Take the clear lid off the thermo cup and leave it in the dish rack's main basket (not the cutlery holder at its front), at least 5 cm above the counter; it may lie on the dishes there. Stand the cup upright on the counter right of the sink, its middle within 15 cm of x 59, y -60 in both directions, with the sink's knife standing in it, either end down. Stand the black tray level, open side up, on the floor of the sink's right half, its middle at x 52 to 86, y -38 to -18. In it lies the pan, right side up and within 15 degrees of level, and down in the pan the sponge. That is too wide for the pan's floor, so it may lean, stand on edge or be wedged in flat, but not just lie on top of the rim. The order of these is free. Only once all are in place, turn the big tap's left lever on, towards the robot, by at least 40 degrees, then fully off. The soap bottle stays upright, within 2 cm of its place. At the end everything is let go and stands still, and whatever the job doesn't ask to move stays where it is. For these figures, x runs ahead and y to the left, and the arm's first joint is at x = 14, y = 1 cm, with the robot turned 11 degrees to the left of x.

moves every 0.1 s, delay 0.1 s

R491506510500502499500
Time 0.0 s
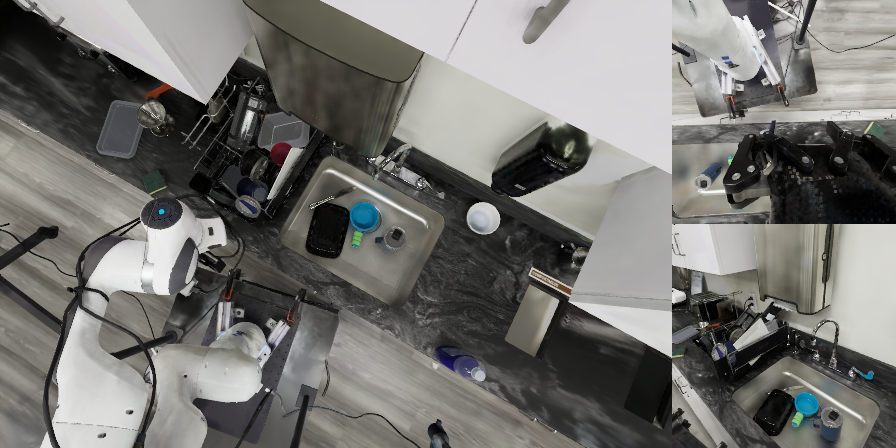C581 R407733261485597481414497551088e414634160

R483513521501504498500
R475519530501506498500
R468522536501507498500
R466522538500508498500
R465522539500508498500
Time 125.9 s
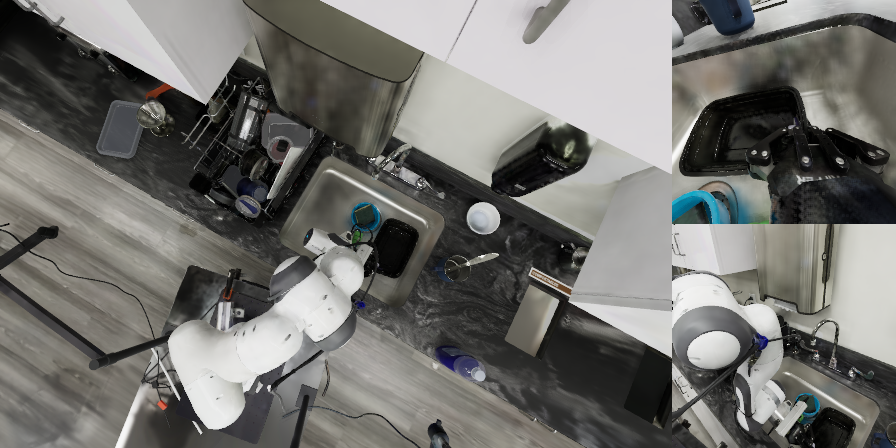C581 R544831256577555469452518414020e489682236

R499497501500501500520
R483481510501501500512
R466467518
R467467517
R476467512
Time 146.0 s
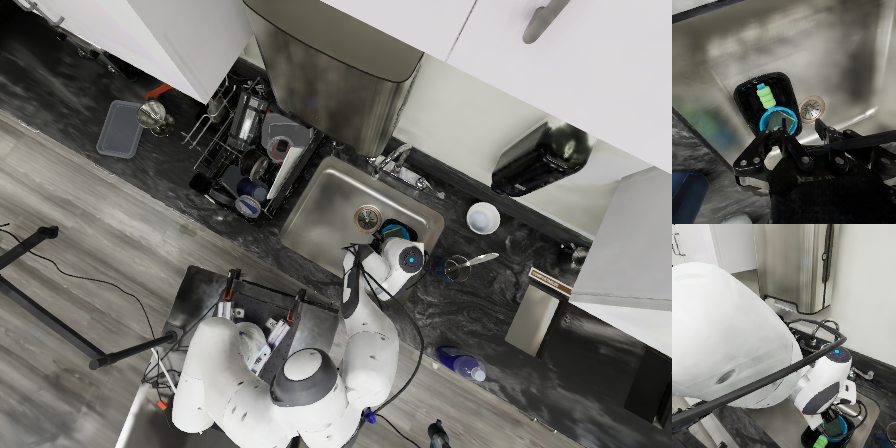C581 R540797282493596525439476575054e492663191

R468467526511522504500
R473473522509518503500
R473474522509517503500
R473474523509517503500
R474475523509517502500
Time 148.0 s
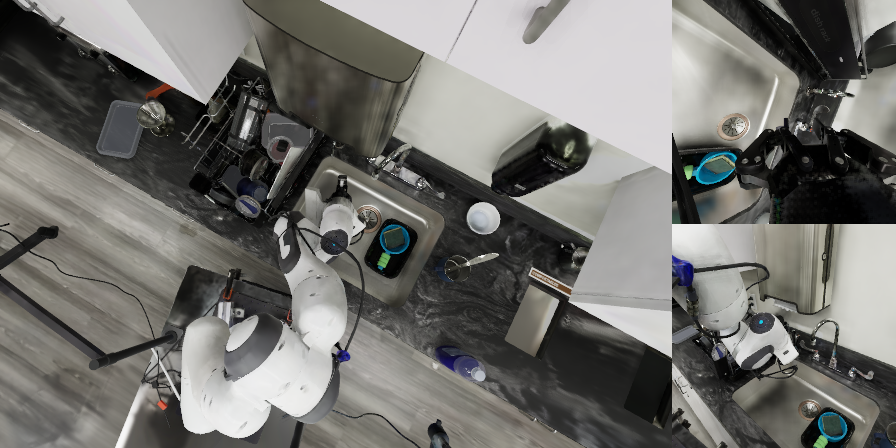C581 R507769330509576564507435576048e478650213

R513485539505509501500
R511488536504507501500
R510490532504507501500
R510493529504506502500
R508494527504506502500
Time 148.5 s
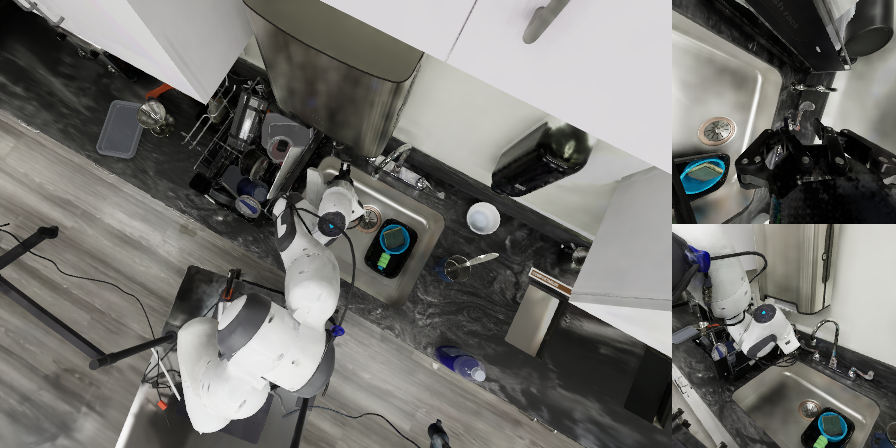C581 R509765342513574566512432573048e475651221

R507496524504505502500
R507498521503504502500
R506498519503504502500
R506499518503504502500
R505499517503504502500
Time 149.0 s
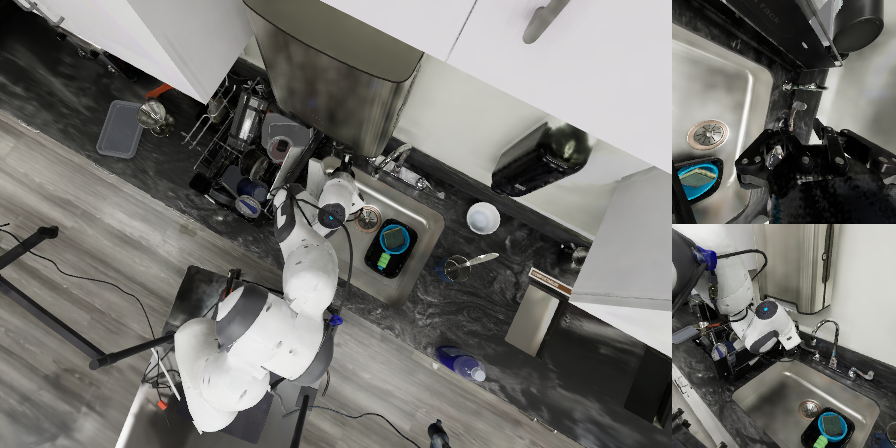C581 R511763347515572567515431571048e474652225

R504499517503504502500
R504499515502503501500
R503500512502503501500
R503500509502503501500
R503500508502503501500
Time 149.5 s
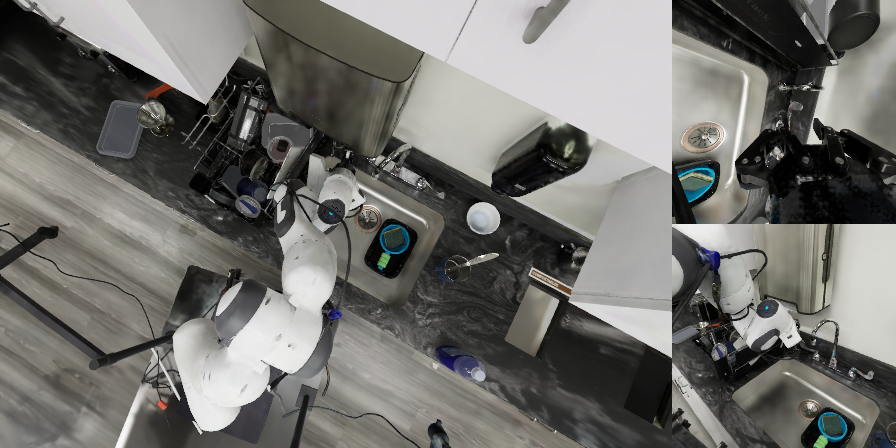C581 R511763350516572568516431570048e474653227

R503500507502502501500
R503500507502502501500
R502500506
R501501505
R501501503
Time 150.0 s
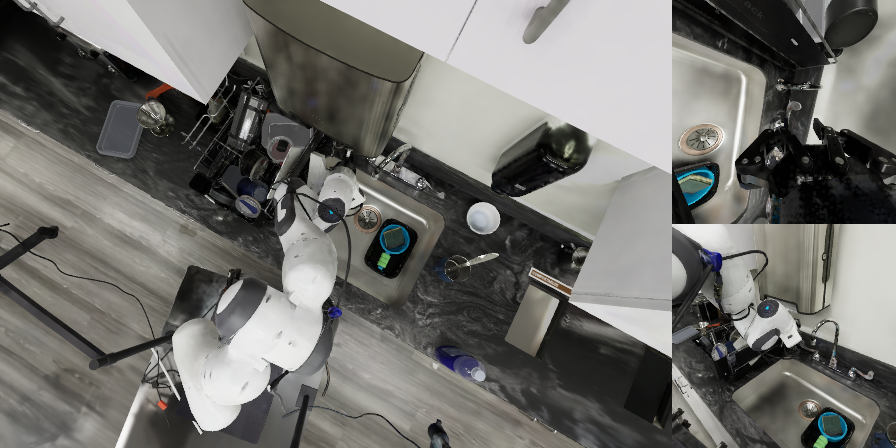C581 R512763351516571568518430569048e474653227

hold
hold
hold
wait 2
R501510509
R504521520
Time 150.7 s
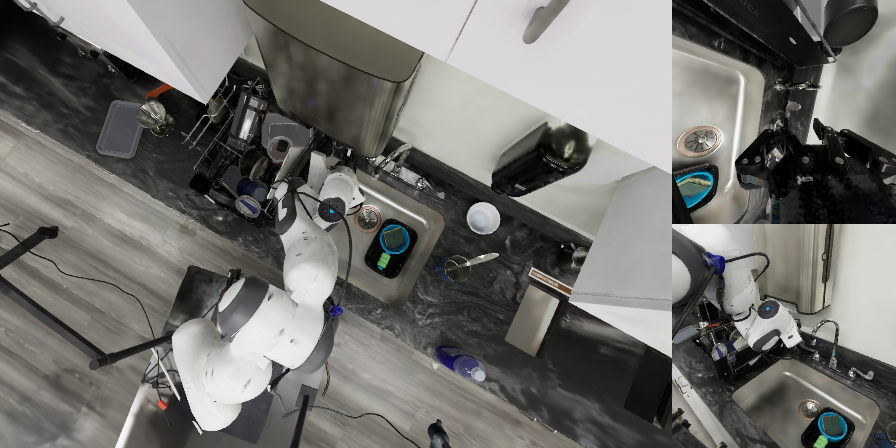C581 R512763352516571569518430568048e475655229

R505527526
R505531531500500500495
R506530530501500500495
R507526527
R507519521
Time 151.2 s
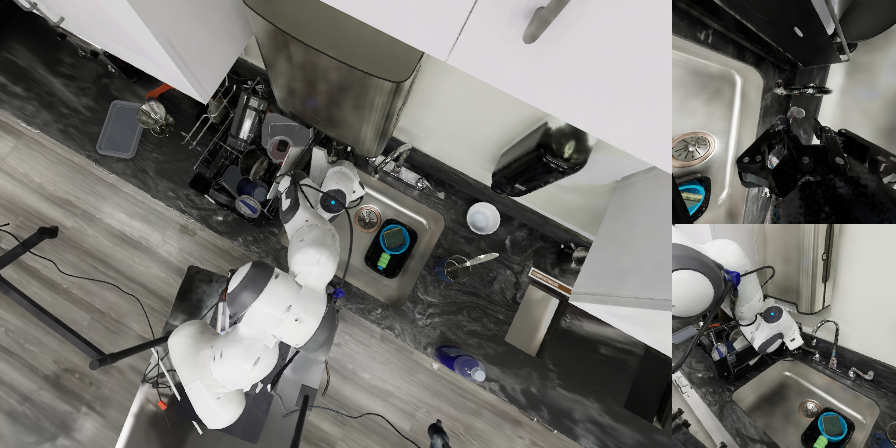C581 R513773360516571568518430569043e476662236

R508516517
R507513514
R506511512
R504509509
R503508508499500500492
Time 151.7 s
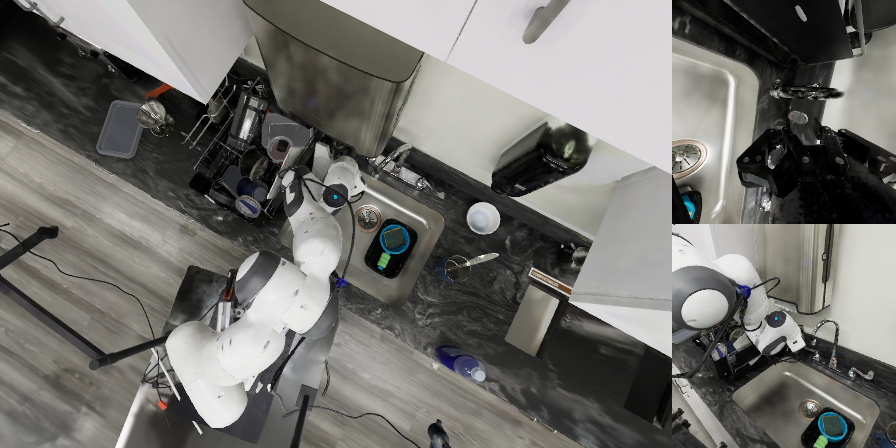C581 R514777365516570569518429568043e477668241

R503508508499500500492
R503509508499500500494
R503510508
R502510506
R502508504
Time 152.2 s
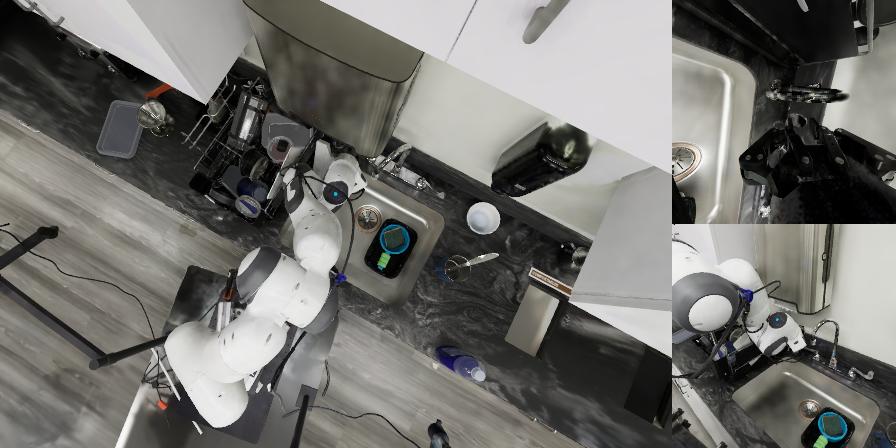C581 R515779368517570569518429568035e477671243

R502506502
R502504500
R501504499
R500504499
R500504499
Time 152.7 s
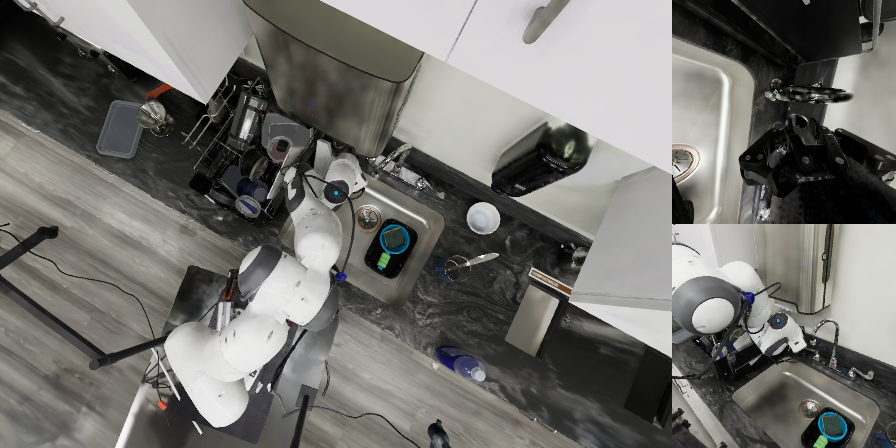C581 R516780368517570569519429568035e477672244

R500503500
hold
hold
R499500496498494494500
R498500491497489489500
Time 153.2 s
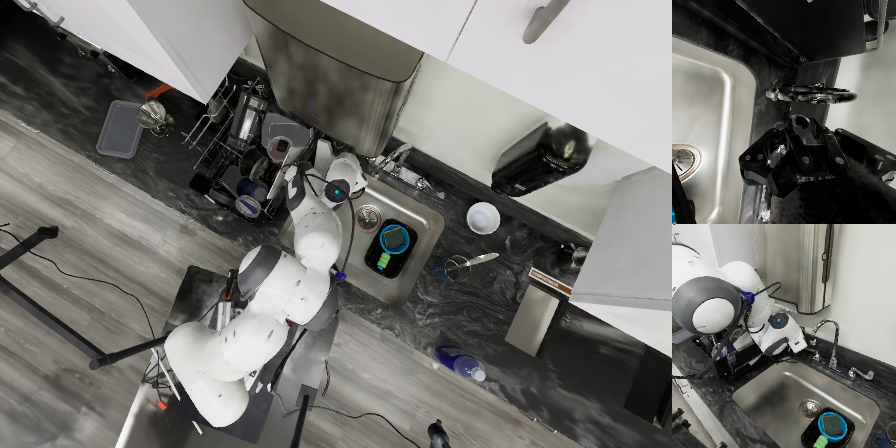C581 R516781368517571568517430569035e477672244

R498500487496485484494
R497499484496483482494
R496499480495482481494
R495501475494481480500
R495501471494481480500
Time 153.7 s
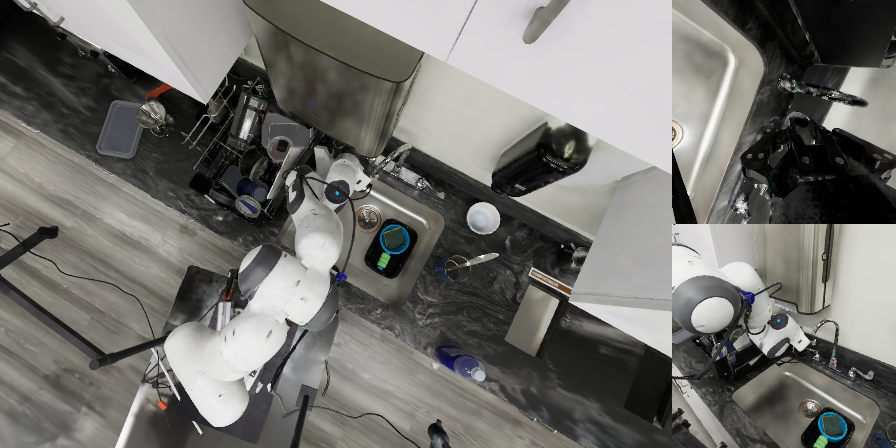C581 R516780367518570569488432572029e477672244

R496501469493481480500
R498501468493481480500
R498501466492482480500
R499501465493482480500
R500501464492482480500
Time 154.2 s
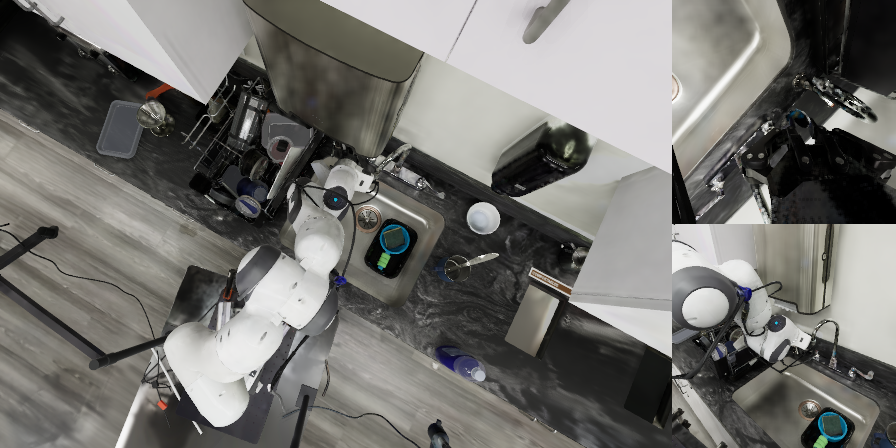C581 R517780362520570569456444570029e476669243

R501502465493483481500
R502502466493484483500
R501501469494486486500
R500500473495488489495
R499499475496489491495
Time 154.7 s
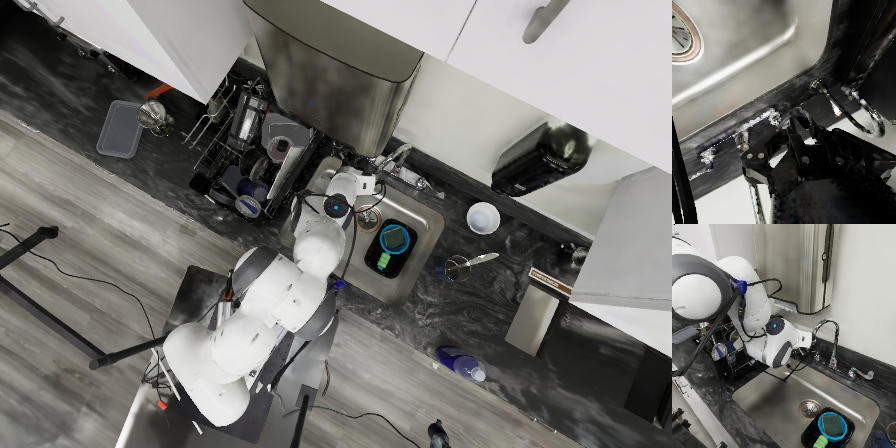C581 R520781356522571567433460563027e475667242

R498499477497490492500
R499498477497490492500
R498498478498492493500
R496498480499494496500
R494497483499496498500
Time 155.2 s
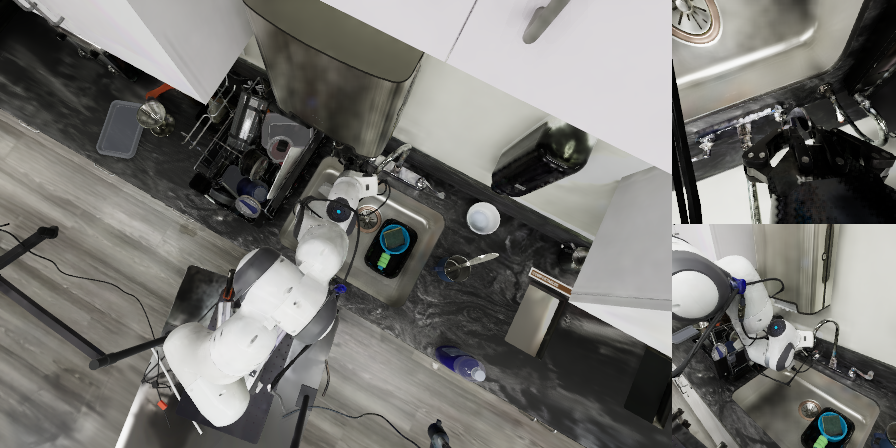C581 R522781353522571567424469558024e476666241

R492497485500497499500
R492497486
R492497486
R492497487
R494497490
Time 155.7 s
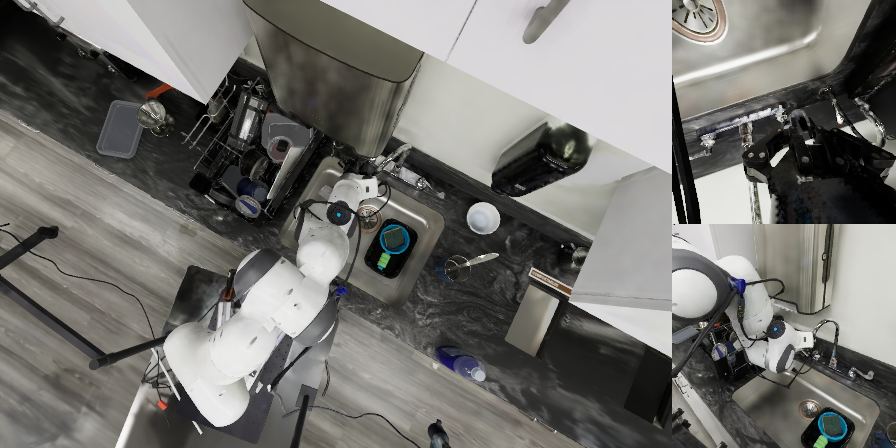C581 R521781350522571567423470556024e476665240

R495497495
R497498499
R498498502
R499499504
R500500504
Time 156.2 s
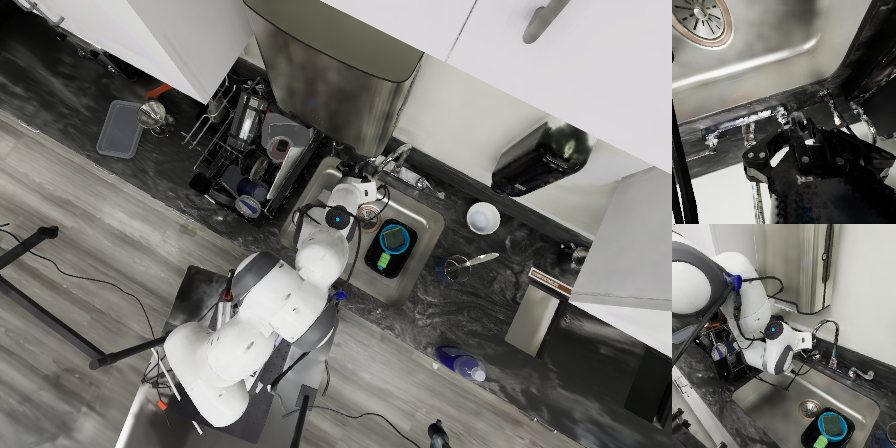C581 R520780348521571567422471556024e476664238

R500500504
R500500504
R500500504
R501501504
R501501503
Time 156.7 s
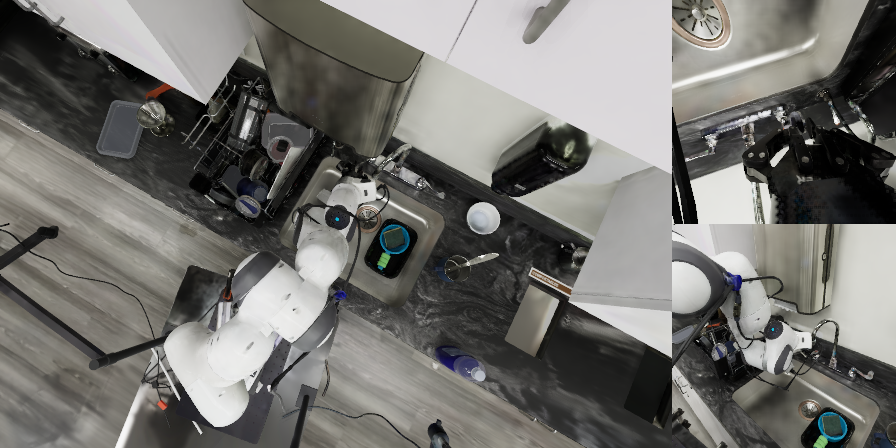C581 R519780348521571567423470556024e476664238

R502501503
R502501503
R498501508502505505500
R494502513503511510500
R492503518504515515500
R491504520505517517500
R491505522505518519500
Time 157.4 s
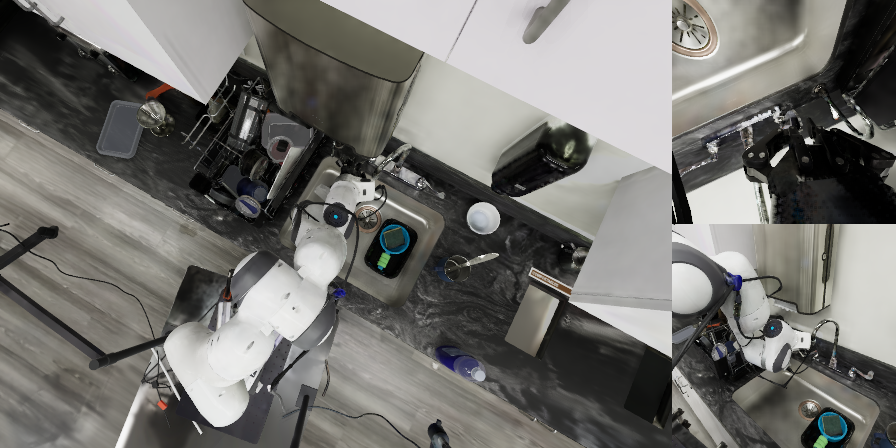C581 R518779351521570568432461562024e475664239

R492505522505518519500
R494506522504519520500
R496506521504519520500
R497506521504518520505
R498506520504518520505
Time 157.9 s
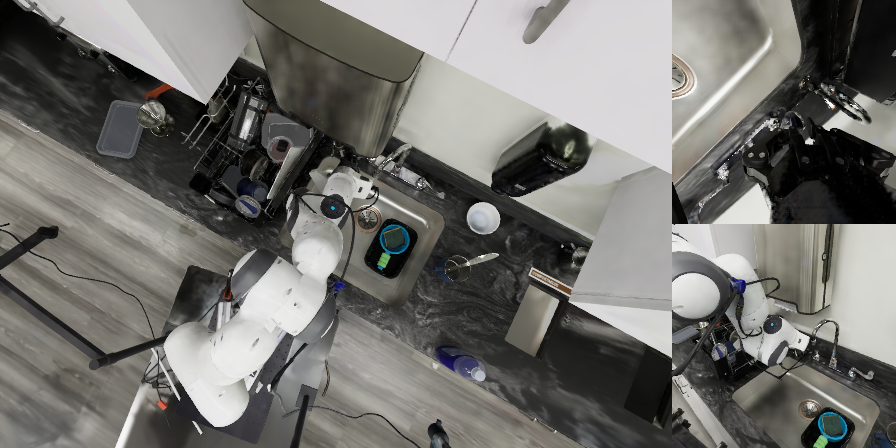C581 R515779358520570568461441571025e475666241

R499507519504518521500
R500507518504519521500
R500507518504519521500
R501507518504518521500
R500507514503513515500
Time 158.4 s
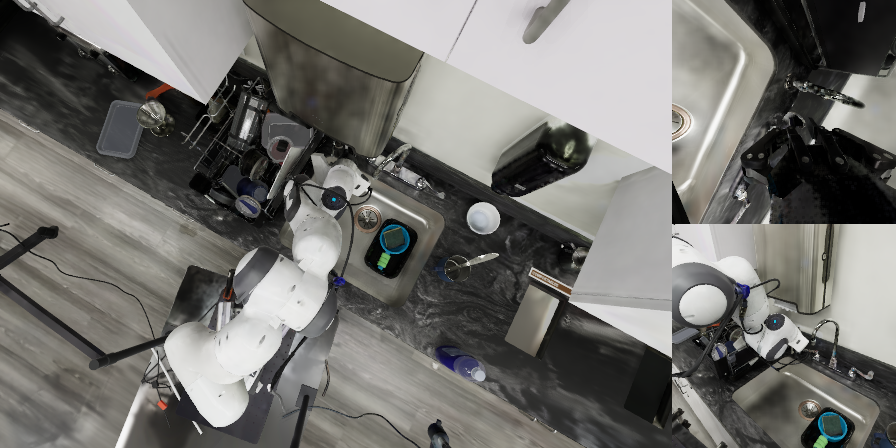C581 R515779364518570569494431572029e476669242

R500507513503512514500
R501507512502512514500
R501507512502512514500
R501507512501508511500
R501507513501505507500
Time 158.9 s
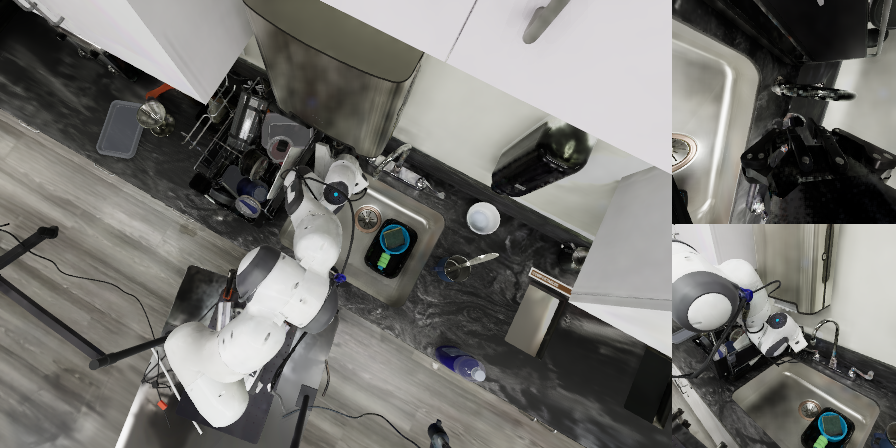C581 R516779367517570569512429569029e477671243

R501506512500503505500
R500506509500502504500
R499506507499502503500
R499506505
R499506505
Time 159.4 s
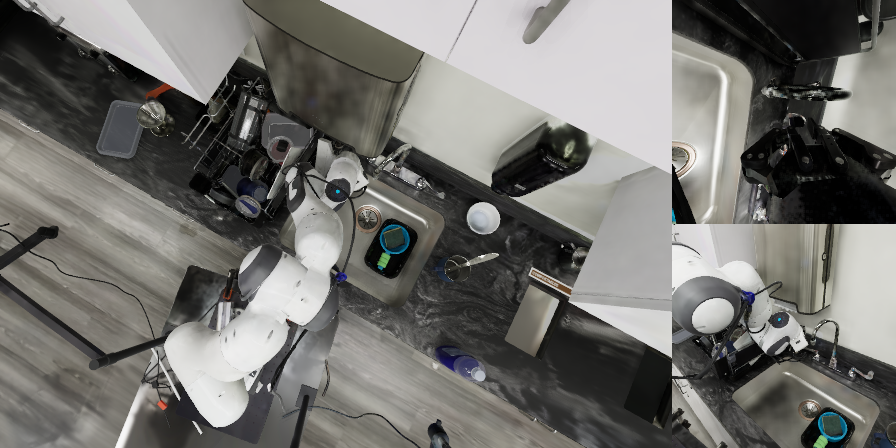C581 R516779369517570569516429568029e477672244

R499506505
R499506505
R499506505
R499506505
R499505505
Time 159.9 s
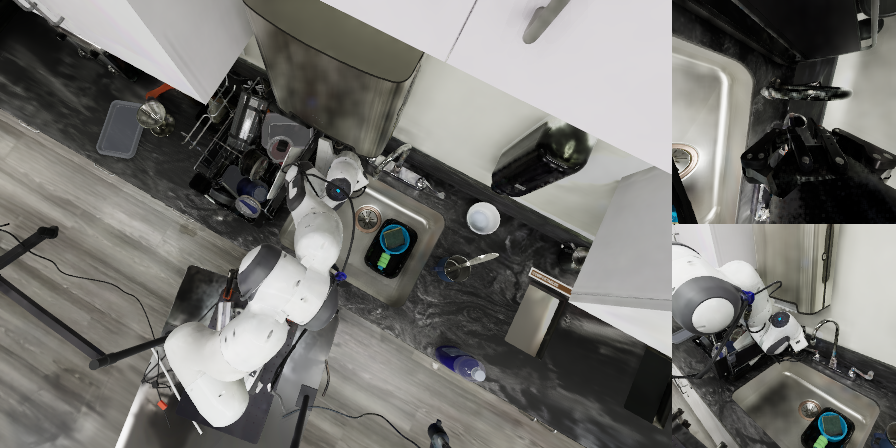C581 R516780369516571569519429568029e477672244

R499504504
R499504504
R499504504
R499503504
R499503504
R499503504
R499503504
R499503504
R499503504
R499503504
R499503504
R499503504
R499503503500499499509
R499503501500499499509
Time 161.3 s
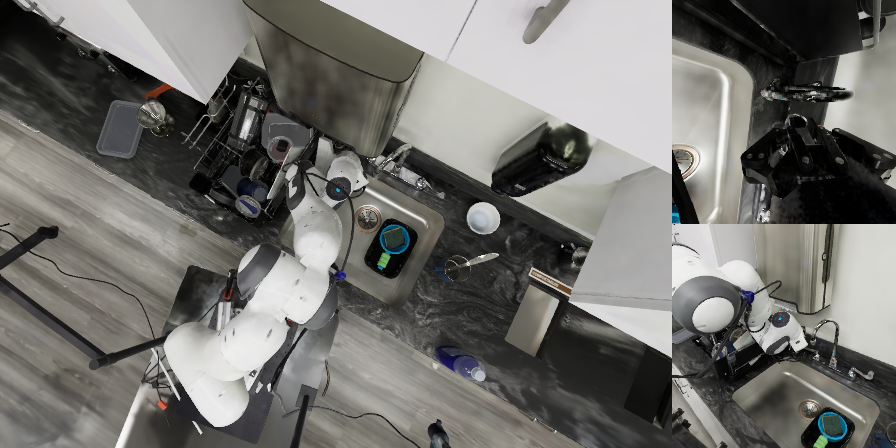C581 R516780369516571568520430569030e476672245

R498503499500499499514
R499502494500499499506
R497486479500499499505
R494469463
R491454448
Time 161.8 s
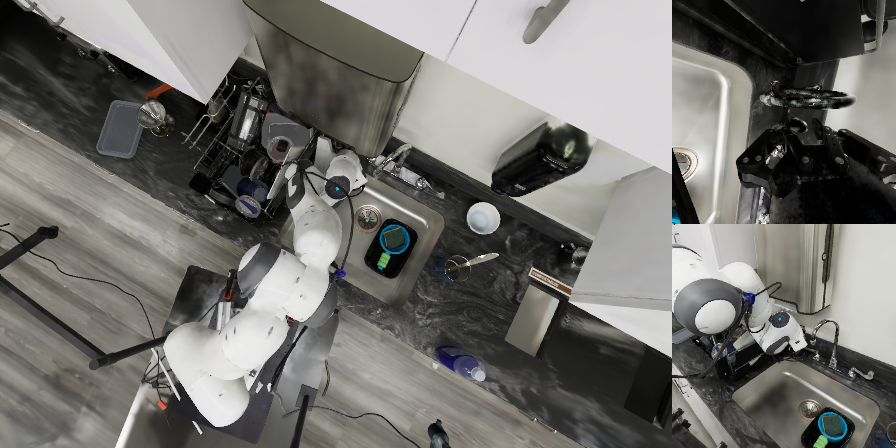C581 R515779371516571569519429568044e476671243

R487444434
R487455439498499498500
R483456435497499498500
R480457432497499498500
R481468443497499499500
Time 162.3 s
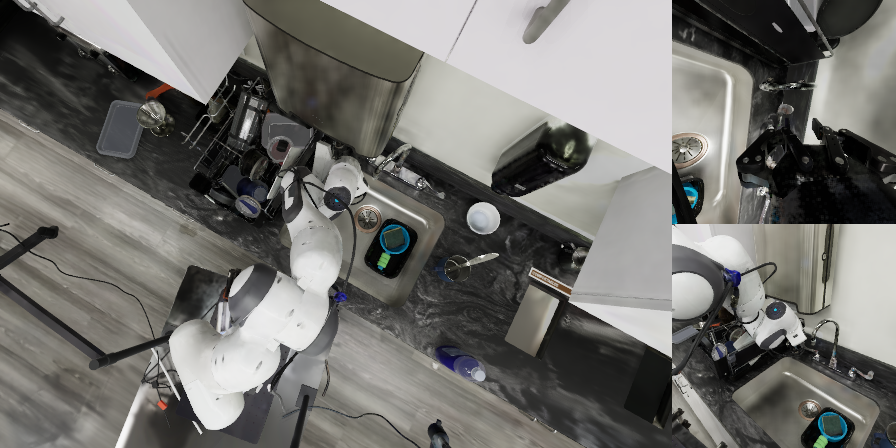C581 R514763359516569571520428566044e476659232

R485479452497499499500
R488492463496499499500
R488498472497499499500
R489500477
R491499479
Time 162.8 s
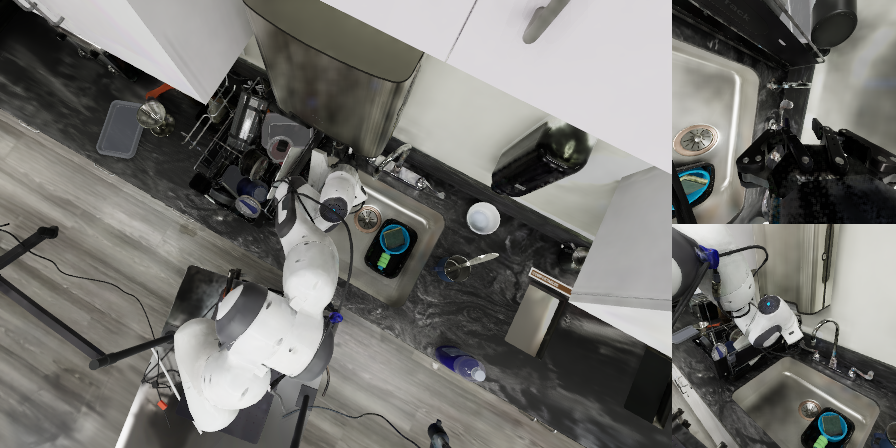C581 R512758352516570570518428567044e474652225

R493498480
R493500484
R493502489
R493503495
R496502500
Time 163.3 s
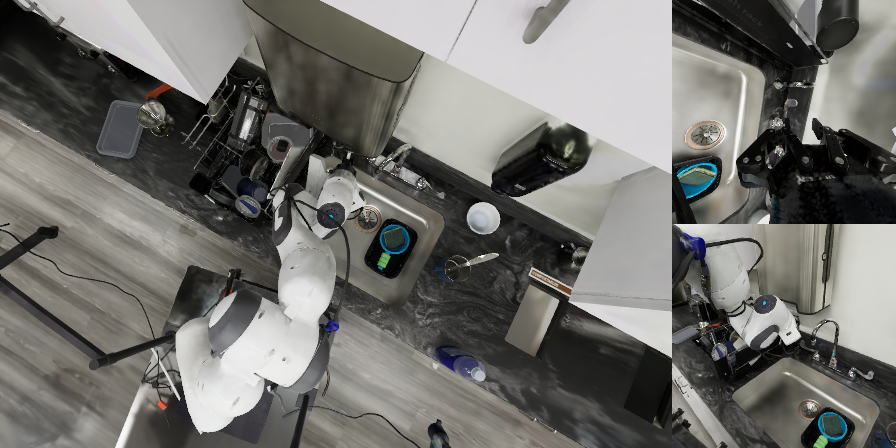C581 R511757346516571568518430569044e472649222

R499501502
R501501503
R502500503
R502501503
R502501503
R502501503
R502501503
R502501503
R502501503
R502501503
R502501503
R501501503
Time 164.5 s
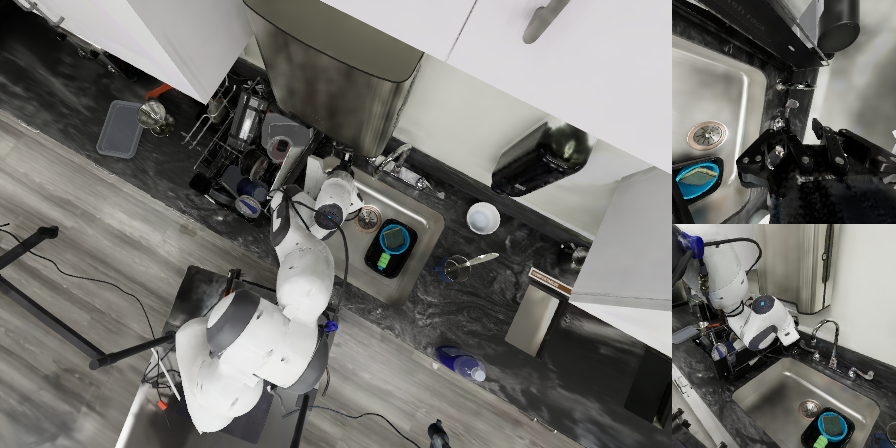C581 R510757346516571569518429568044e472649222

R501500502
hold
hold
hold
hold
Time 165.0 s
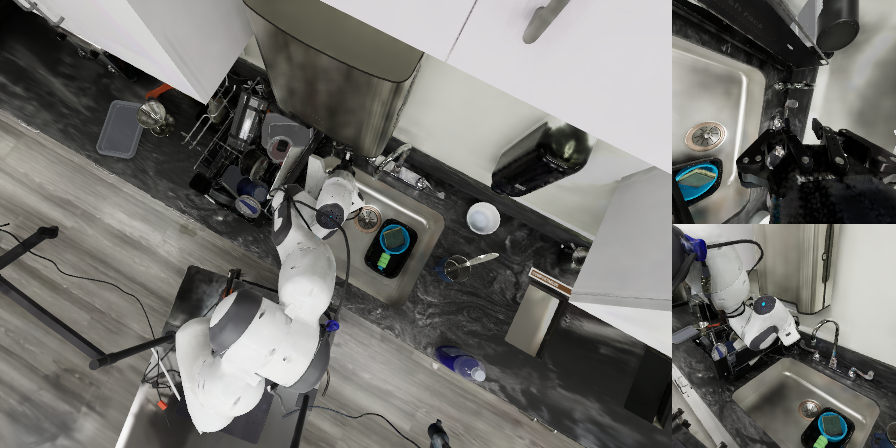C581 R511757347516571569518429568044e473649222

hold
hold
hold
hold
hold
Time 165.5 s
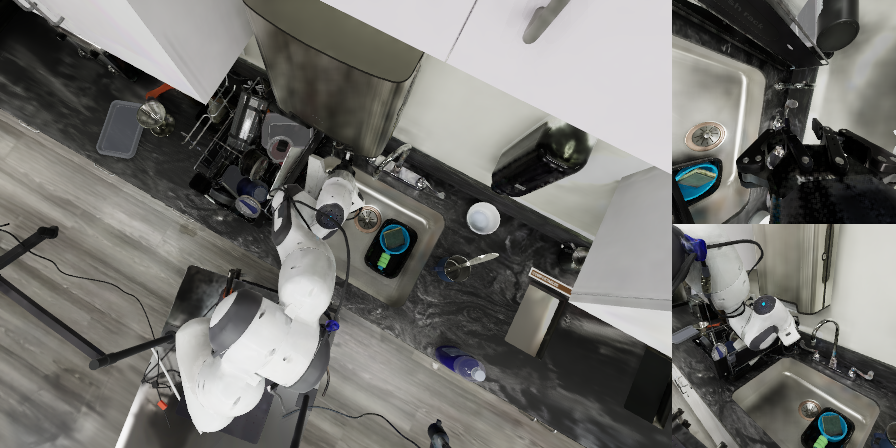C581 R511757347516571569518429568044e473649222

done
